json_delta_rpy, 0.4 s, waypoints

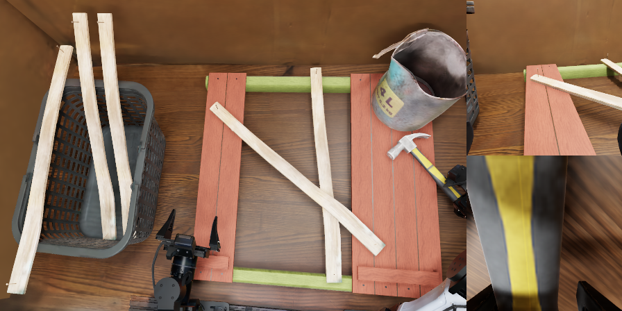R 310 -471 50, -9 6 -99, 61 -78 -10, 48. L 243 227 195, 99 -12 -4, -13 -99 -4, 102. Camera 156 7 1128, 26 13 -96, 4 -99 -13

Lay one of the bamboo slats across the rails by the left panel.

{"right": {"position": {"x": -8.1, "y": 11.1, "z": -20.6}, "rotation": {"roll": 3.1, "pitch": 1.4, "yaw": -0.6}, "grip": 0.48}, "left": {"position": {"x": 0.0, "y": 0.0, "z": 0.2}}}
